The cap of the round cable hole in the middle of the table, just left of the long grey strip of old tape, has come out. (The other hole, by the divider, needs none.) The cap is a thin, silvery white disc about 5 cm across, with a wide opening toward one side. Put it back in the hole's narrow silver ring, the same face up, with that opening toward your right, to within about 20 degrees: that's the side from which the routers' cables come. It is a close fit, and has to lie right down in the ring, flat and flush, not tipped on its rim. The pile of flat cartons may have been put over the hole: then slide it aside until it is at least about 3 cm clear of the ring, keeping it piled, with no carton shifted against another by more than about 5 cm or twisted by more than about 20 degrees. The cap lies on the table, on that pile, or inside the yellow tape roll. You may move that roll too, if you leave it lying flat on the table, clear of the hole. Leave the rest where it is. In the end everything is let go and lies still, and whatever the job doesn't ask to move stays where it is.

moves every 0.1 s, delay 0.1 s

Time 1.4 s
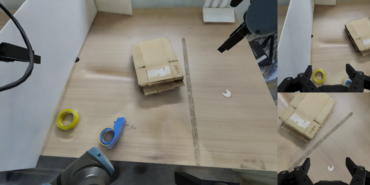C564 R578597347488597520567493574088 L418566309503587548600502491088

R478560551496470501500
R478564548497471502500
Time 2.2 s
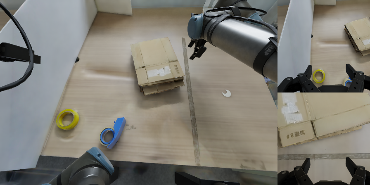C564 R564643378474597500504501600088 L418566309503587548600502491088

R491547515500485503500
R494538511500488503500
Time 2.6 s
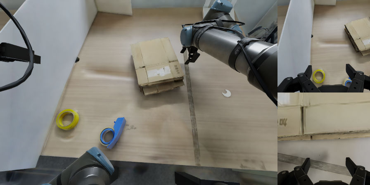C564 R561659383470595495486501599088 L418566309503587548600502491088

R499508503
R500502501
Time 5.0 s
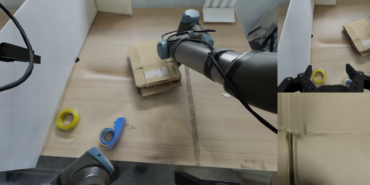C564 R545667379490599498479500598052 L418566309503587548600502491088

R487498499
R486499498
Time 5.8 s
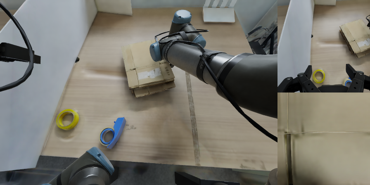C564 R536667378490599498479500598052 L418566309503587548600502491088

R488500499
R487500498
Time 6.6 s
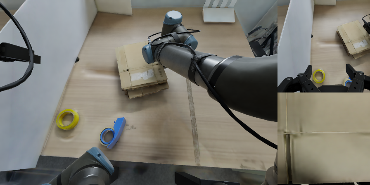C564 R525666377490599498479500598052 L418566309503587548600502491088

R487501498
R487501498
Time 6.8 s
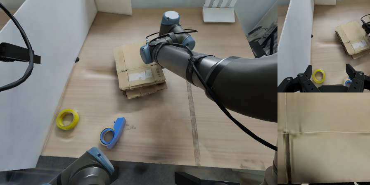C564 R523666377490599498479500598052 L418566309503587548600502491088

R483500498
R488500499
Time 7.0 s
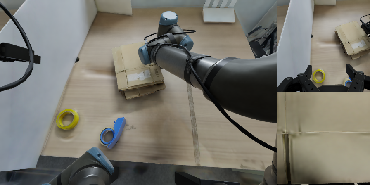C564 R521666377490599498479500598052 L418566309503587548600502491088

R487500498
R486501498
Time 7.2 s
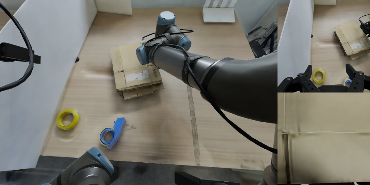C564 R518666377490599498479500598052 L418566309503587548600502491088

R483500497
R488500498
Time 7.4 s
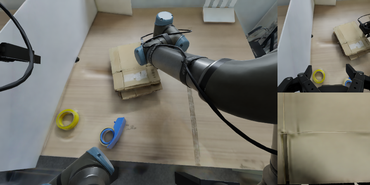C564 R516666376490599498479500598052 L418566309503587548600502491088

R489500498
R489500499
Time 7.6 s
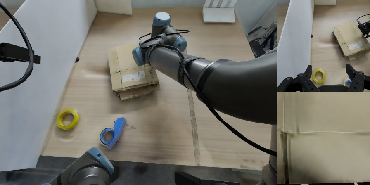C564 R514666376490599498479500598052 L418566309503587548600502491088

R497500499
R507499501
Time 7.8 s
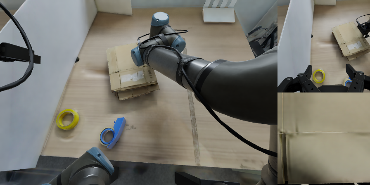C564 R512666376490599498479500598052 L418566309503587548600502491088

R516499502
R512497502
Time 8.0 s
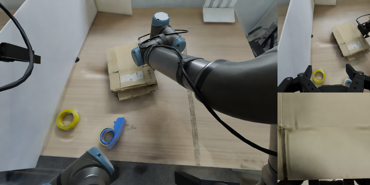C564 R514667376490599498480500598052 L418566309503587548600502491088

R516485503500500500514
R521472504500500500514
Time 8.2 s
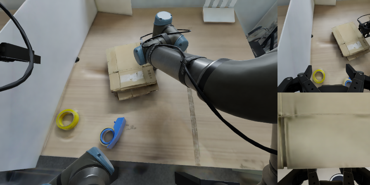C564 R516666377490599498480500598052 L418566309503587548600502491088

R518456504501500499513
R507449501501500497500
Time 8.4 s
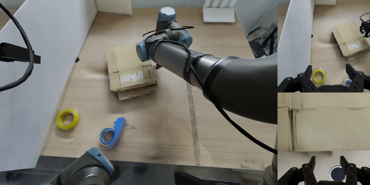C564 R520661377490600497480501598066 L418566309503587548600502491088

R500445500501500495500
R500445500501500494500
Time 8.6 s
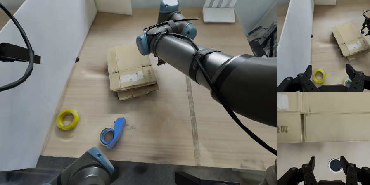C564 R521651378493600498479500598066 L418566309503587548600502491088

R500455500502500494500
R500465500502500495500
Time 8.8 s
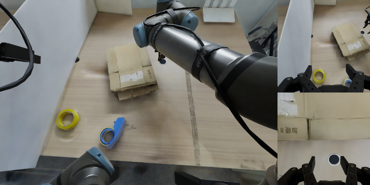C564 R521642378496600499479501598066 L418566309503587548600502491088

R500482500501501497500
R500491500
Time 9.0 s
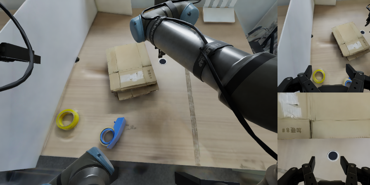C564 R521638378499600500479500598066 L418566309503587548600502491088

R500498500
R500498499
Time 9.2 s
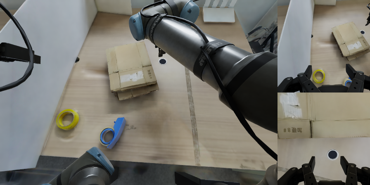C564 R521636378500600500479500598066 L418566309503587548600502491088

R500498499
hold
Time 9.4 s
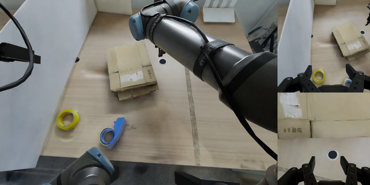C564 R521636378500600500479500598066 L418566309503587548600502491088

hold
hold
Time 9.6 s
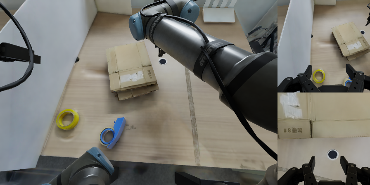C564 R521635378500600500480500598066 L418566309503587548600502491088

R507502500500502500500
R529508498500508500500
R560515495500516500500
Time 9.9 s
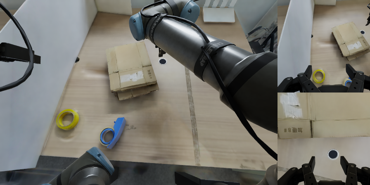C564 R523636377500600500481500598066 L418566309503587548600502491088

R589522488500524500500
R609528478500530500500
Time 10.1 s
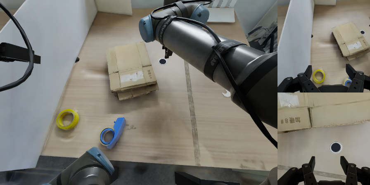C564 R531638377500600500489500599066 L418566309503587548600502491088

R621532464500535500500
R625534449500537500500
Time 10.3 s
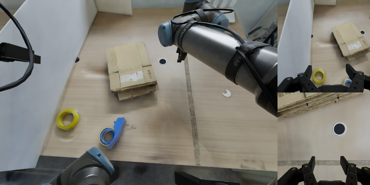C564 R556645372500600499513501599066 L418566309503587548600502491088

R620534436501538500500
R609532428501536500500
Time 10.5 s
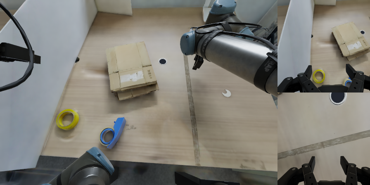C564 R579651362500600499536500593066 L418566309503587548600502491088

R593529425501534500500
R574524430500529501500
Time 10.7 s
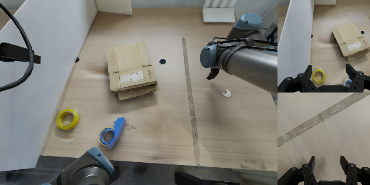C564 R595656351500600500552500585066 L418566309503587548600502491088

R553519442500523501500
R532511463500514500500
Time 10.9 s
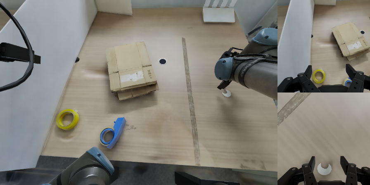C564 R612661335500600500571500571066 L418566309503587548600502491088

R513505484500506500500
R504501497
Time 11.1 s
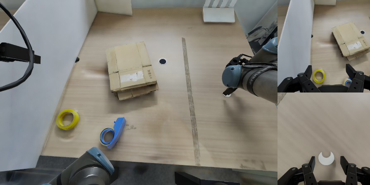C564 R617663329500600500576500565066 L418566309503587548600502491088

hold
hold
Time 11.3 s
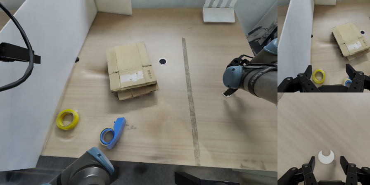C564 R617663328500600500577500564066 L418566309503587548600502491088

hold
hold
R500501500500500500486
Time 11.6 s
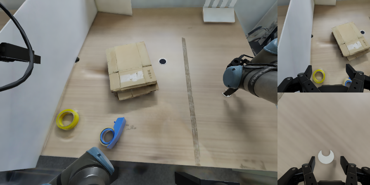C564 R617663328500600500577500564066 L418566309503587548600502491088

R499502500500499500486
R499503499500499500487
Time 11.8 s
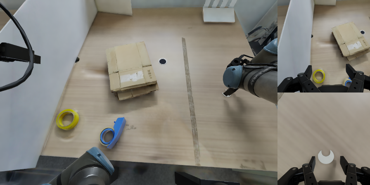C564 R617663329500600500577500564058 L418566309503587548600502491088

R499504499
R499503498
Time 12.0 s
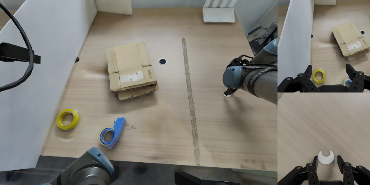C564 R617664328500600500576500565052 L418566309503587548600502491088

R499502499
R499502499
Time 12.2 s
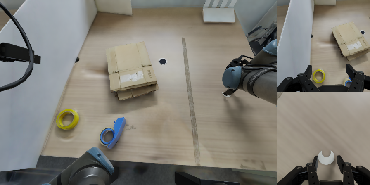C564 R617665328500600500576500565052 L418566309503587548600502491088

R500502500
R500503499
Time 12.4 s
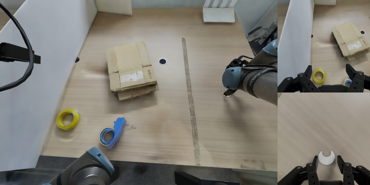C564 R617665328500600500576500565052 L418566309503587548600502491088

R499504498
R499504498
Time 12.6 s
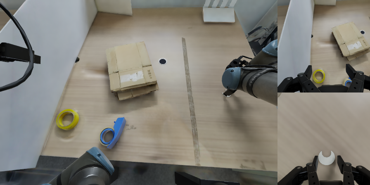C564 R617665328500600500576500565052 L418566309503587548600502491088

R499503499
R500502500
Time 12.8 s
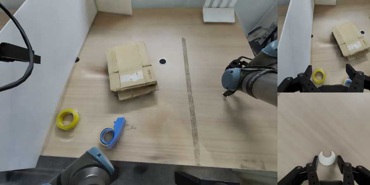C564 R617666328500600500576500565052 L418566309503587548600502491088

R500503500
R500503499
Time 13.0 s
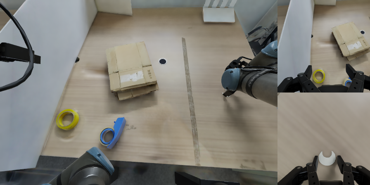C564 R617666328500600500576500565052 L418566309503587548600502491088

R500503499
R499503499
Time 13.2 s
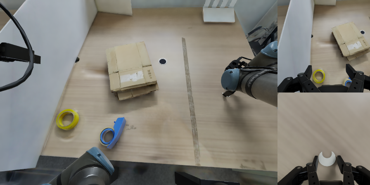C564 R617666328500600500576500565052 L418566309503587548600502491088

R499503500
R500503500
